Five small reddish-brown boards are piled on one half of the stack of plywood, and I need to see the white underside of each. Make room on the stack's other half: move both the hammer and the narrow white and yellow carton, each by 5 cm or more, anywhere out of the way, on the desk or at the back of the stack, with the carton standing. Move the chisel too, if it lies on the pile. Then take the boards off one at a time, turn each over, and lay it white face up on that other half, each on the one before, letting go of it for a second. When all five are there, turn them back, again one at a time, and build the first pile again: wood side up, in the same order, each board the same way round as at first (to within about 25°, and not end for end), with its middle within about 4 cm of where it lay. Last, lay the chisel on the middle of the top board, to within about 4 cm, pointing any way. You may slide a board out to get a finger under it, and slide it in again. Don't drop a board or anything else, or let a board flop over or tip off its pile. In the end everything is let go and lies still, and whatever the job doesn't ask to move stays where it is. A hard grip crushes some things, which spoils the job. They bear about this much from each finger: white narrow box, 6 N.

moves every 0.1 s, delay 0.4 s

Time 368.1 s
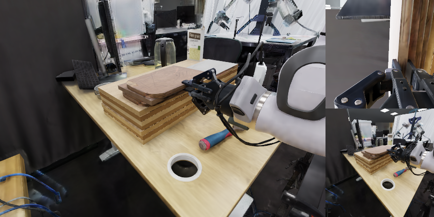C531 R514547361433500574500600500015e596433312

R503500498
R503500498
R503500498
R503500498
R503500498
R502500498
R502500498
R502500498
R502500498
R502500498
R502499499
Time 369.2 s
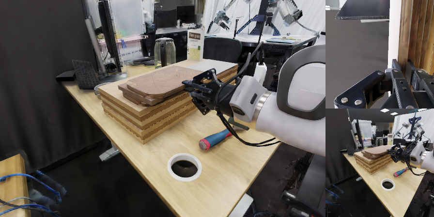C531 R514547361433500575500600499015e596433312

R502499499
hold
hold
hold
hold
hold
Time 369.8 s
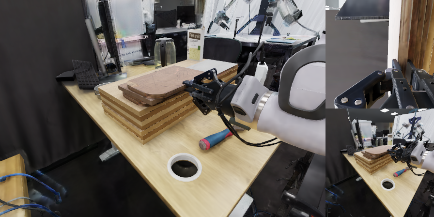C531 R514547361433501575500600499015e596433311

R499499501501500500540
R499499501501500500540
R499499501501500500540
R499499501501500500528
R498498501501500501515
R498499501
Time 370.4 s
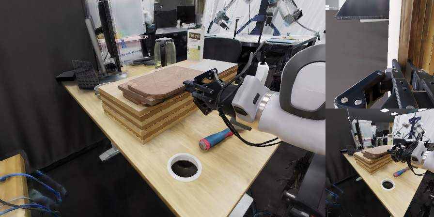C531 R515547361433501574500600499021e597432311

R498500501
R498501500
R498502500
R498502500
R499502501
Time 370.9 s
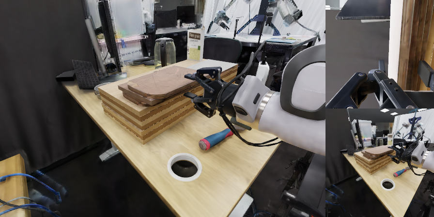C531 R515547361433500575500600500055e597432311

R499502501
R499502501
R505502494
R512502487
R518500482498501499500
R522498480496503499500
R520488487491506499500
R517479495486509499500
R513469504483511498500
R509460510481513499500
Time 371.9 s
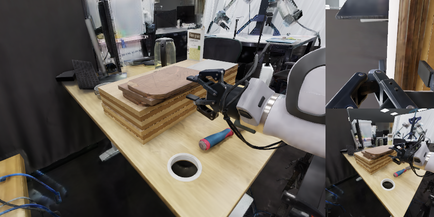C531 R517548358434501575501600499055e597432309

R505456515480515499500
R503457519480516498500
R501461523480516497500
R499467525479516497500
R497472528478516497500
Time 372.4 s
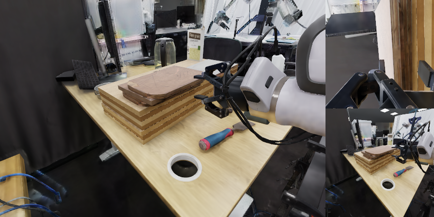C531 R522545357445520581504598478055e610427294

R496474530477515497500
R494475532477515499500
R493475532478515500500
R493476532479515502500
R493477531479514503500
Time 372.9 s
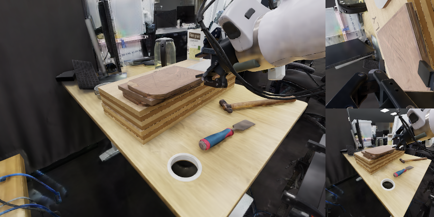C531 R524534365465544583499588453055e625426283

R493480532479514504500
R492482533478514505500
R492486532478514506500
R492488533479515505500
R492491532479515506500
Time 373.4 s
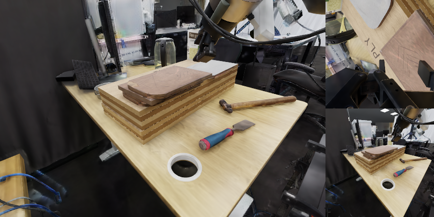C531 R525525375483566573484571432055e626425285

R492492532480515506500
R494493532480515508500
R495494532481516508500
R497495532481516510500
R498495531482516510500
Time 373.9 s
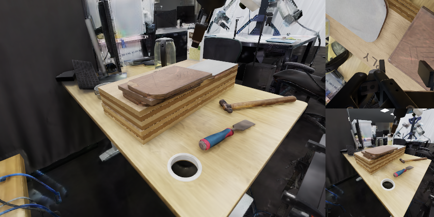C531 R526520385490583555462548421055e625425290

R500497531483516511500
R501497530483516512500
R503499530484516513500
R504500530485516514500
R507502530486516515500
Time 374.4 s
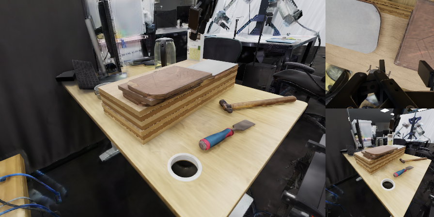C531 R528518394488593536439522424055e623425296

R508503529487516516500
R510505529488516517500
R511505529489517517500
R513508528491517518500
R515510526492517518500
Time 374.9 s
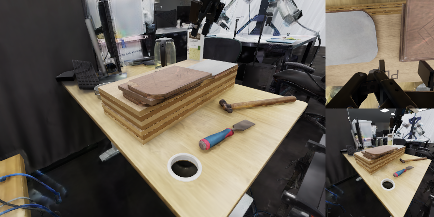C531 R531518401477595520422494438055e621425301

R519514523494517519500
R522516521495517519500
R525517518496517519500
R527517516496518519500
R528518514498518520500
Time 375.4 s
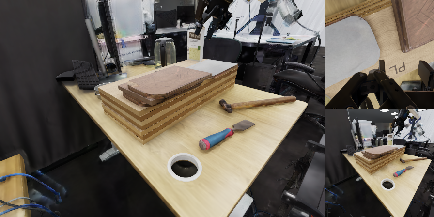C531 R536520408458590513415466461055e622426304

R529518511499518520500
R531519509500517520500
R532519506501517519500
R533519505502517520500
R533520504502517520500
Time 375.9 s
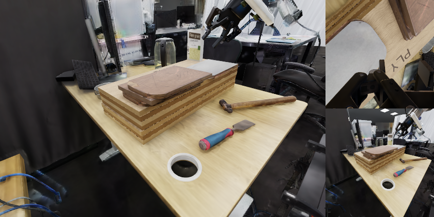C531 R543527412439577518421441484055e623426305

R532521502503517520500
R532522503504516520500
R533524505505516520500
R534527507506517520500
R534529509507517520500
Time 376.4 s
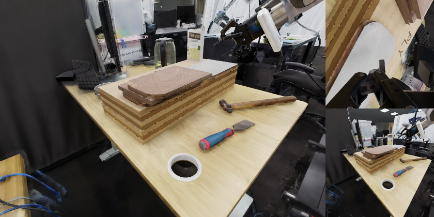C531 R553536413425558533439421501055e625426306

R534532510507517520500
R532534512508517519500
R531536514508517519500
R527537516507516517500
R524538518506514516500
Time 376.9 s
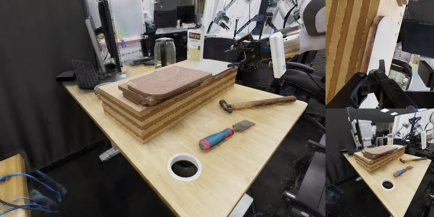C531 R562543412420532551467406507055e624427312

R515533520505511511500
R507527521504508507500
R498518523503505502500
R494509524502503500500
R495503523502503500500
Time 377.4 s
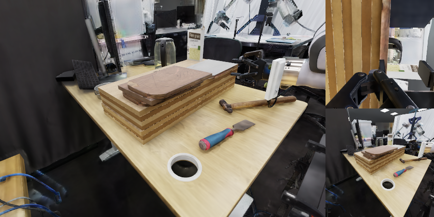C531 R570552415426505568496400503055e613434329

R499501518
R500503515
R501506514
R499506515e504504507
R498507516e504504507
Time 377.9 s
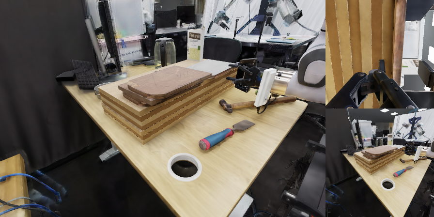C531 R568557419429499570501400500055e606442339

R499508517
R503507515499502498500
R505508513500502497500
R506508511499502498500
R505508510499502498500
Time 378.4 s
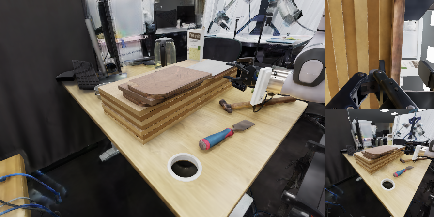C531 R566556421429498571502400500055e606442339

R506508509499502498500
R505508509499502498500
R505507508
R503505506
R501503503
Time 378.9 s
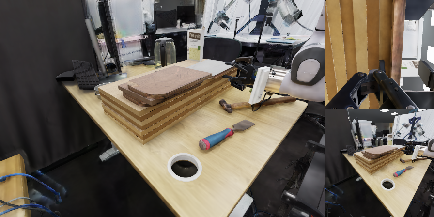C531 R565556422429499571502400500055e607442340

R500502501
hold
hold
hold
hold
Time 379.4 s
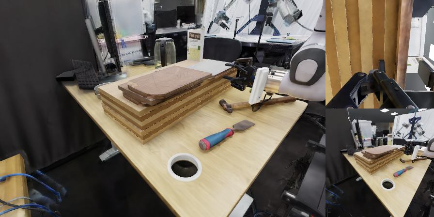C531 R567558425430500572501400501055e607443341

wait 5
R500498499501500500460
R500498499501500500460
R500498499500500500460
R500498499500500500463
R500498499500500500480
R500500499500500500486
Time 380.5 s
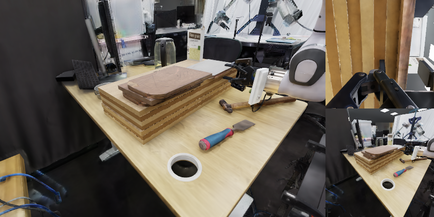C531 R567558425430500572500400500046e607443341

R500500499500500500486
R500500499500500500486
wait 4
R501491498
R501481498
R505472493
R510464489
R514454484499499498490
R516446480499497497490
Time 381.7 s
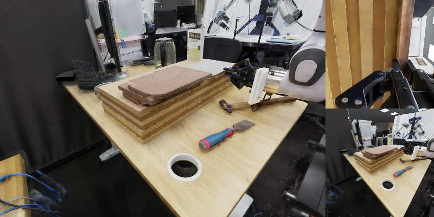C531 R567558425430500572500400500015e607442340

R511434480497493493490
R505424482496491490490
R499416485494489487490
R496428489497491492490
R494429491496490491490
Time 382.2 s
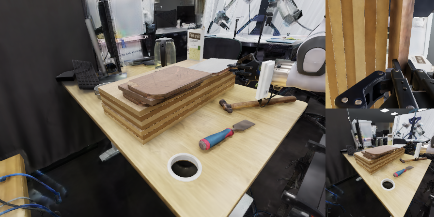C531 R571553422431508572493400504015e613436330

R491435492495488489490
R489438494492486485490
R486434499493486483490
R484432502494486483490
R483436502496486483490
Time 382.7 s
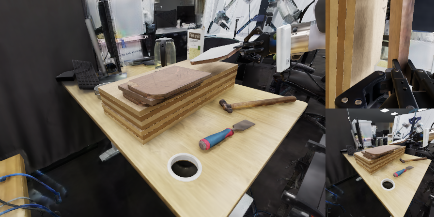C531 R572533417427527562473404511015e630426303

R482443501496486482490
R482452501496486482490
R482457502496486481490
R482461502497485481490
R482464503497484480490
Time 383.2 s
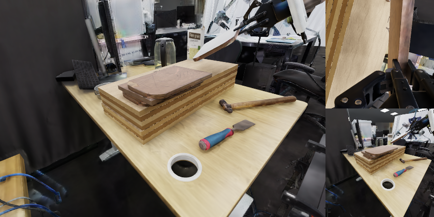C531 R567516413426552542448416513015e637426289

R481468505498484480490
R480471507498485479490
R479476510498485478490
R477479512499485477490
R477482514500485477490
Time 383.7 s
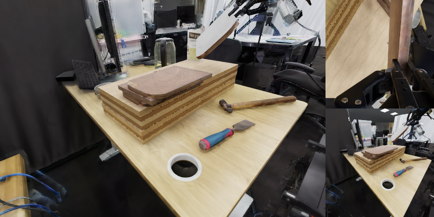C531 R559504410435571525426432501015e636426286

R476483515502486477490
R477485515503486477490
R477486514504486477490
R478487513505486478490
R478488512506486478490
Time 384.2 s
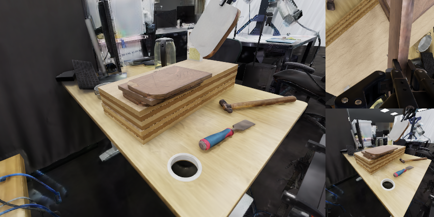C531 R550496408451586513414454480015e630425290

R478489510508486478490
R479490509509486479490
R480492506510486480490
R482492505511486480490
R485494503513486481490
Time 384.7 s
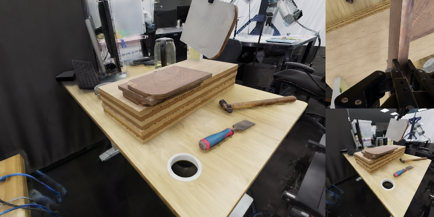C531 R541493407472595511412480457015e623425298

R486494502514485481490
R489496500515485482490
R490497498516485483490
R494500495517484484490
R496502493518484484490
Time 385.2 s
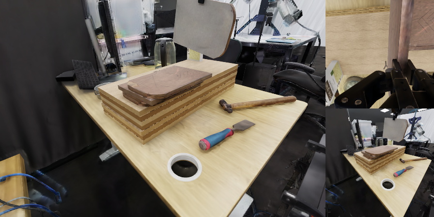C531 R532493404491597521422506437015e618426301

R500503490519483486490
R503502487520483487490
R507500484522483488490
R510499481523483489490
R511500479524483490490
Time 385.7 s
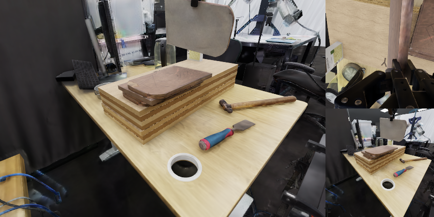C531 R526496399503593537441532425015e617426298

R512501478524483492490
R512503477524484494490
R512504477524484495490
R512504477525484496490
R511504477525483497490
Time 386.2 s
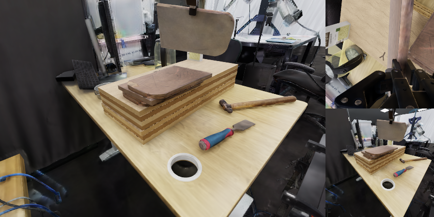C531 R524501390504582558467555424015e621425290

R511504478525483499490
R510504480525483500490
R510504482525483502490
R508505483525483502490
R506505483524482503490e505510468
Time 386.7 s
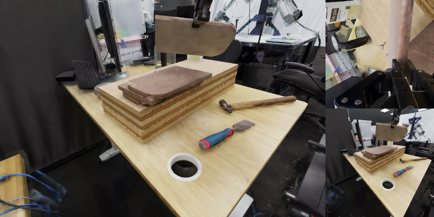C531 R524508379492565576489575435015e627426279

R503505484524482504490e503508475
R498504484523481506490
R495503485522481508490
R491502486522481509490
R486503485522480510490
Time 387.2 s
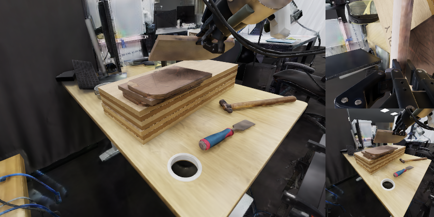C531 R525518369471544585504589455015e629429269

R480507483521479510490
R476512481519478511490
R474516483515479510490
R474520486511482509490
R476522493506487508490
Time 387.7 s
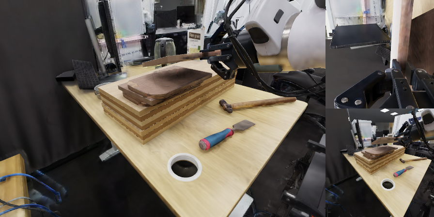C531 R526526362449521584508598480015e627429269

R479520500502492507490
R481513503500495507490
R482508504500496506490
R480502504500497506490
R480502503500497505490
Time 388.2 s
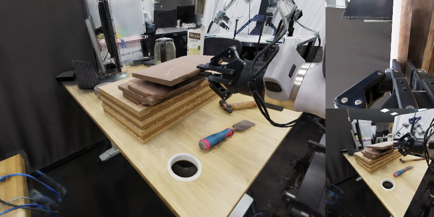C531 R523535356432504573506600500015e616426283

R480503503500497504490
R480503504500497503490
R480505505500497503490
R480506506500497503490
R481505506500498502490
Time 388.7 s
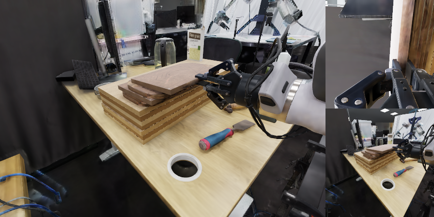C531 R522541357431502572503600500015e608427297

R483504506
R484502506
R485500506
R485499506
R486499505
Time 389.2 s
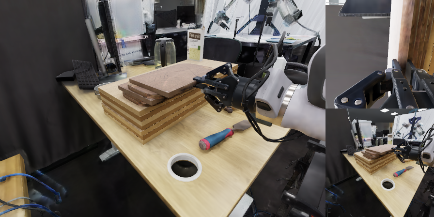C531 R521543357430501572502600500015e605428303

R487499505
R490499503
R495499501
hold
hold
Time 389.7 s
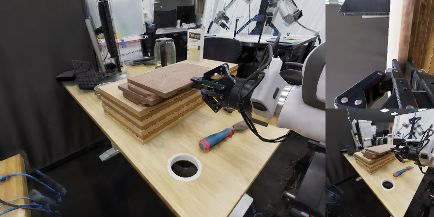C531 R519544358430501571501600500015e604429306

hold
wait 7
R500499499500499501540
R500499499500499501540
R500499499500499501540
R502500500500500500528
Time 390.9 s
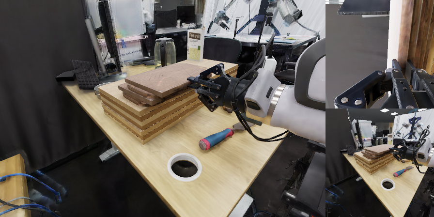C531 R517544359430501571501600500015e603430308

R503501501500501500515
R503501502
R503501502
R503501501
R503501501
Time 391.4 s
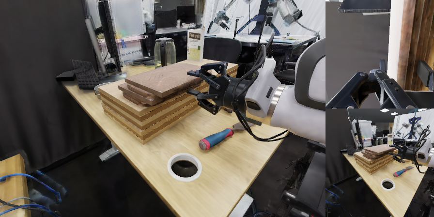C531 R516543358428500570500600500053e603430308

R503501501
R503501500
R503501500
R502501500
R509501493
R516500486
R520498481497502500500
R520494477496503500500
R516485481492505499500
R513477485489508498500
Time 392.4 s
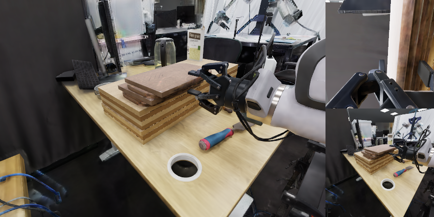C531 R517544358429500570501600500054e603429307

R510468491486511498500
R505459493484513499500
R502457492483514500500
R502458493482514499500
R502463493481514498500
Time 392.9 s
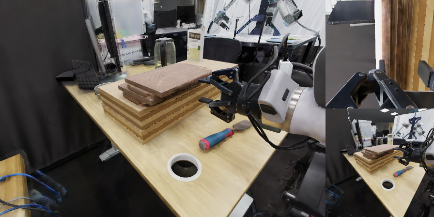C531 R525548354437513576506599488054e608428296

R502468492480514497500
R501470492480514498500
R499472491480514499500
R498472491480513500500
R497473490480512501500
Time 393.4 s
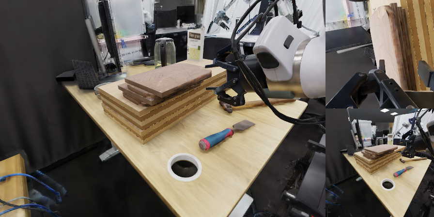C531 R529538353456535582504593462054e627429269

R496474491480512502500
R496474493480512503500
R495476495480513504500
R494476496480513504500
R492478498480514505500
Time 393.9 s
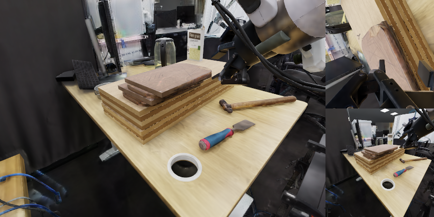C531 R533533352476557578495580440054e636431264

R491479499480514506500
R489482500479514507500
R487484501479514507500
R486486502479514508500
R485487502480514508500
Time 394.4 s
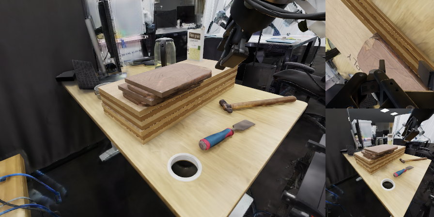C531 R535526351489577563474559423054e643430271

R484489502480514510500
R485489502480514511500
R486490502481514512500
R488490502482515512500
R491492500485516512500
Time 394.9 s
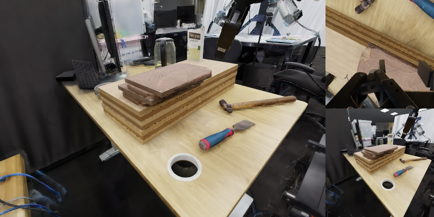C531 R536523352492588546453537420054e645429276

R495494498486518511500
R500499495489521509508
R505504493492523507508
R509511492494525505508
R512516493495527504500
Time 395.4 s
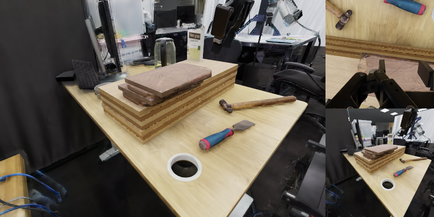C531 R535522353486596526431509428054e645428280

R512519494495528504500
R510520495496528504500
R507521497497528504500
R504522498497527504500
R501524499497527503500
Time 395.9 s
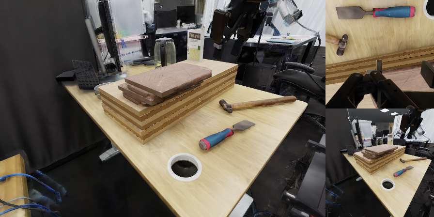C531 R539528351488597519412498453062e645428280

R499526500496527503500
R497528500496528503500
R495529501496528503500
R494529501496528503500
R493529501496527503500
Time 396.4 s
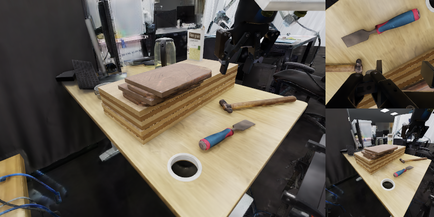C531 R545537349494598517401496488062e642428278

R493529502495527503500
R492530502495528504500
R492530502496528504500
R492530502496528503500
R491531502496528503500
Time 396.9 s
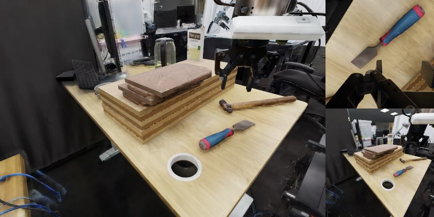C531 R547549348499599513403496524062e634426281

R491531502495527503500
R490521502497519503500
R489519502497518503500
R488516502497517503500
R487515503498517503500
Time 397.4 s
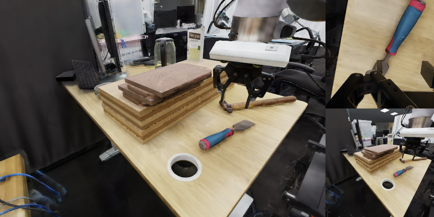C531 R549561347502600508418497557062e625425287

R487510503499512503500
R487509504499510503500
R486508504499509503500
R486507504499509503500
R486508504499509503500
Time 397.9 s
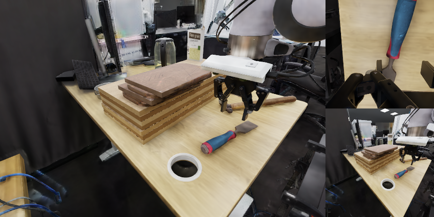C531 R549569347503600503433499575062e618425294

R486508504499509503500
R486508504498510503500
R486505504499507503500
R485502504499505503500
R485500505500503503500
